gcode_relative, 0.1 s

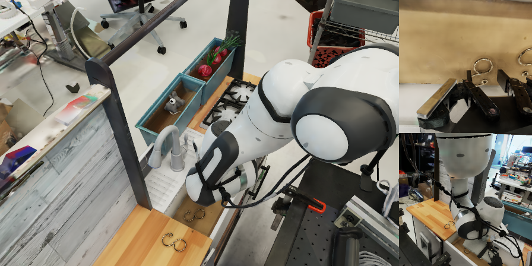R 611 -126 -70, 18 1 -98, -14 99 -1, 48. Camera 342 324 834, 34 -55 -76, -85 -53 0

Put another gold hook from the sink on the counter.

G91 G1 X0.2 Y-0.2 Z-1.1 A0.0 B0.0 C0.0 S47.8
